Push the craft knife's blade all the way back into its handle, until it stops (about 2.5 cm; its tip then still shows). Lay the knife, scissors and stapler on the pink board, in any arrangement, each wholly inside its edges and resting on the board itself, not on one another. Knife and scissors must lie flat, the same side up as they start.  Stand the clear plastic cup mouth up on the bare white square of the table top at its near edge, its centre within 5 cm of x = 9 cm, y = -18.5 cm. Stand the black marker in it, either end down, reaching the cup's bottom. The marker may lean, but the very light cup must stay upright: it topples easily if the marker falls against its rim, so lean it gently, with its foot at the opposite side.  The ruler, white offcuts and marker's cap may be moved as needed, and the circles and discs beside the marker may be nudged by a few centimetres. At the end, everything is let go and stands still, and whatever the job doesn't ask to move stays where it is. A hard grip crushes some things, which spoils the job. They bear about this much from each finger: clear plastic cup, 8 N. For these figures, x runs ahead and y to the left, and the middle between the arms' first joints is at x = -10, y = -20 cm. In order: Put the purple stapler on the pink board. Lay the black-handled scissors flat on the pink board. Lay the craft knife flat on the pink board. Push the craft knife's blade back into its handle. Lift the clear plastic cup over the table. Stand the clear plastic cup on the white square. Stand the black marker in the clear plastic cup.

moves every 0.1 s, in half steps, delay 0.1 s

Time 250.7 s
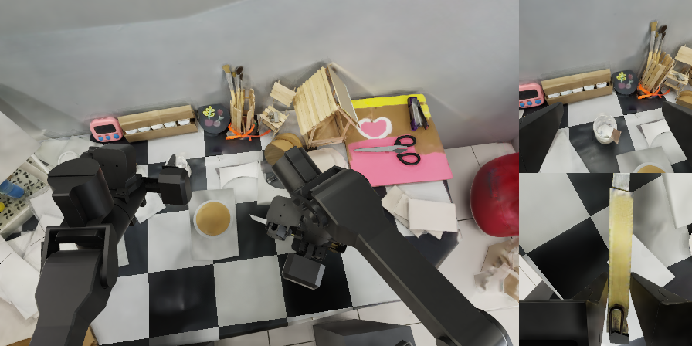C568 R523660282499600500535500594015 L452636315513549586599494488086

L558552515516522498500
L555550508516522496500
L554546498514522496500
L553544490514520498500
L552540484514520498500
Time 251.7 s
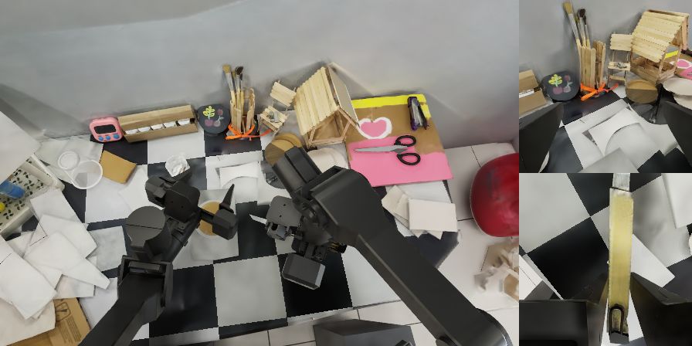C568 R523660282499600500535500594015 L477656311545526586589497454086

L525516475508512499500
L519512478506508499500
L514508482504506500500
L507504489
L502502496
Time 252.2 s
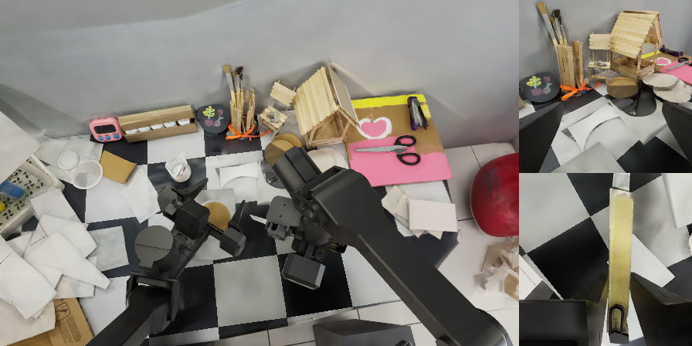C568 R523660282499600500535500594015 L483659306552521583585499447086

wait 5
L504500500
L506500499
L510498497
L510500497
L509500495
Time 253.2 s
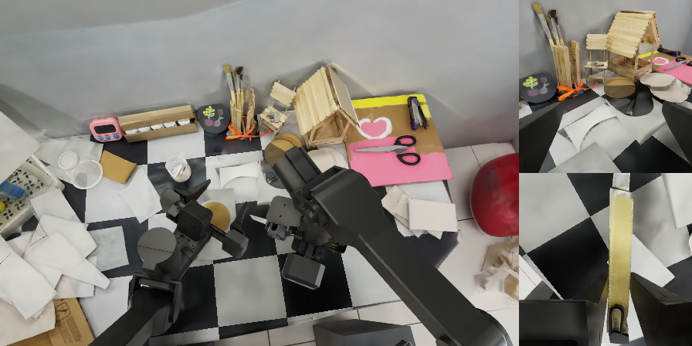C568 R523660282499600500535500594015 L484660305552521583585500447086

L508500497
L508500497
L510500497
L508500497500502500500
L508500497
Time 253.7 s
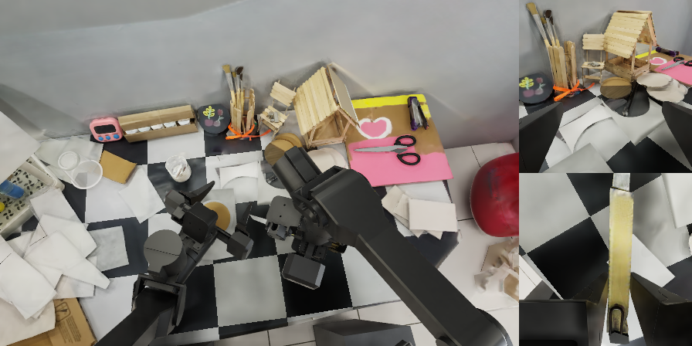C568 R523660282499600500535500594015 L486659304552521583585500447086

L510500497
L511500495
L511500495
L509500495
L509500495
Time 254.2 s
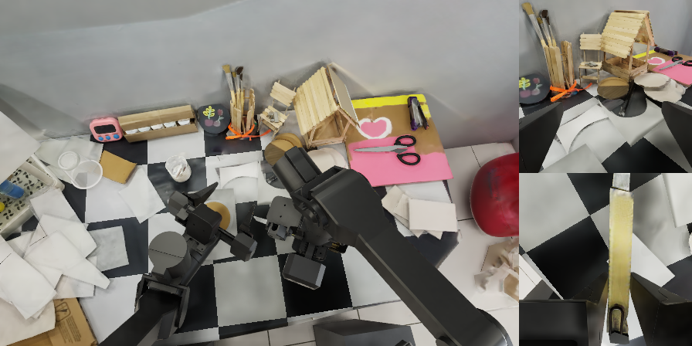C568 R524660281500600500535500594015 L488660304552521583585500447086

L511500495
L511502495
L512500497
L510500497
L508500497
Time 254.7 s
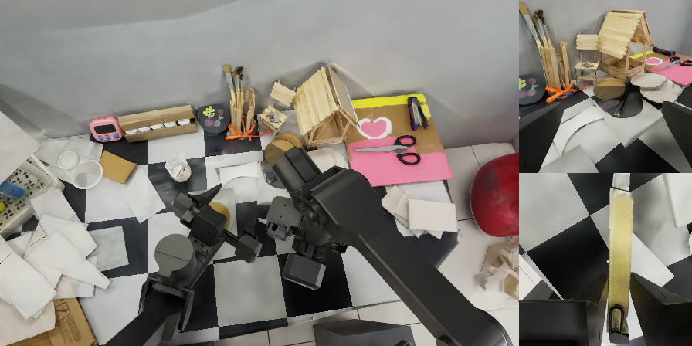C568 R524660281500600500535500594015 L490660303552521583585500447086

L508500497
L510500497
L509500495
L509500495
L511500495
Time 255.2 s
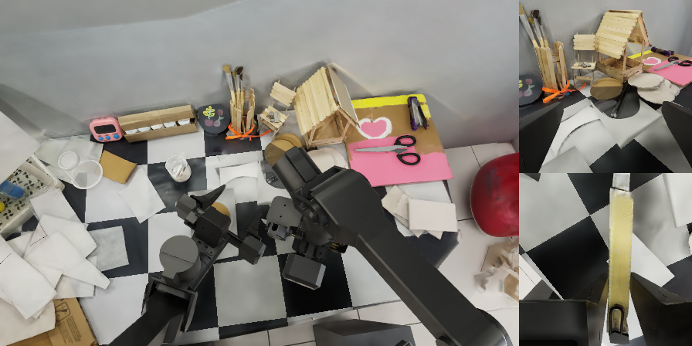C568 R524660281500600500535500594015 L492660302552521583585500447086

L511500495
L510502497
L511500495
L513500494
L500500500500500500500
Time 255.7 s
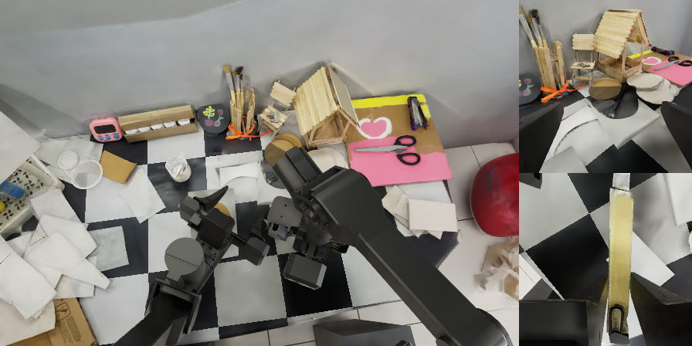C568 R524660281501600500535500594015 L493660302551522583585501448085

L500500500
R496500500
L506500497
L483474506500502500482
L463448512500502500482
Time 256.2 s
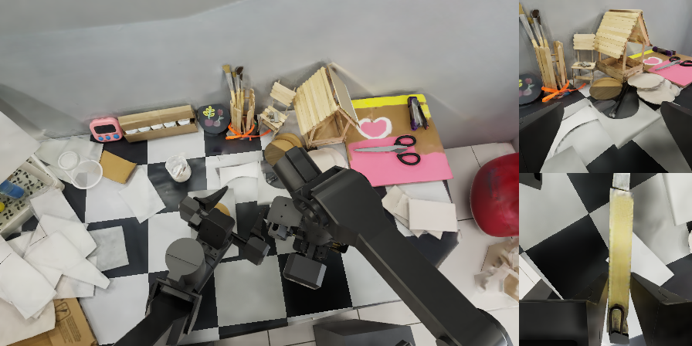C568 R524660282500600501535500594015 L492659302551522583585500448080

L449426510502502500492
L442426501500500500510
L464454498
L490486499
hold
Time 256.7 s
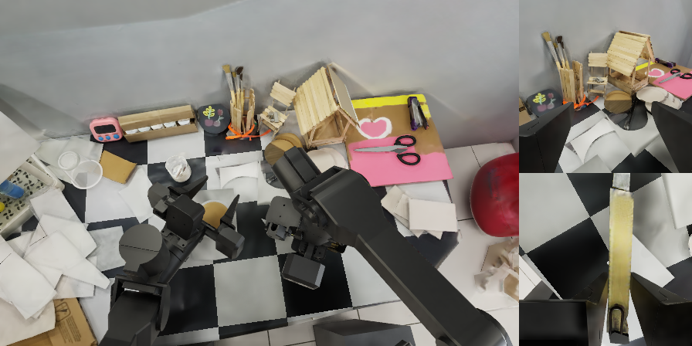C568 R523660282499600501535500594015 L483645303552521583585500447067

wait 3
R500500502
R503500506500506500490
R505500511500516500490
R508502517500526500490
R511504525500534502490
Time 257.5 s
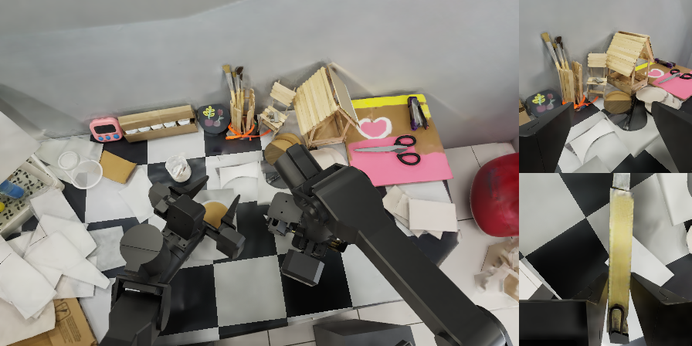C568 R524660283499600500541500591015 L483646303552521583585500447067

R515504528500540502490
R518506534498546502490
R523506538498550500490
R527508541500556500490
R529508543500562502490
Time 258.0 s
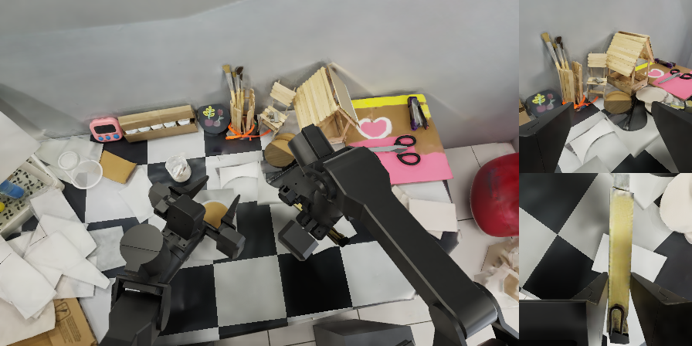C568 R528661291500600500572500569015 L483646303552521583585500447067

R533510544500566502490
R538510546498568502490
R542512547498570502490
R546514547500574502490
R550514546500574502490
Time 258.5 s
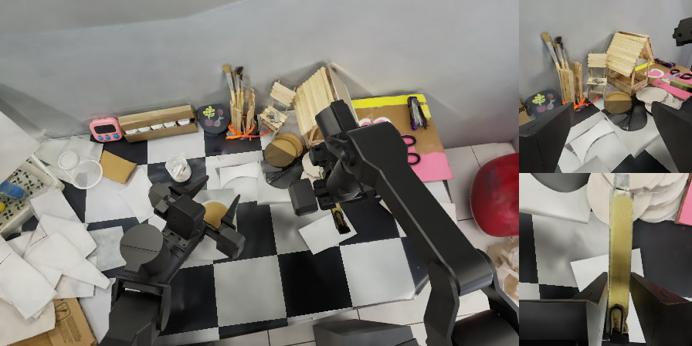C568 R537664302500600500599500517015 L483646303552521583585500447067

R552516546500576502490
R556516544500576502490
R557518542500576502490
R561516539500574502490
R561516537500572502490
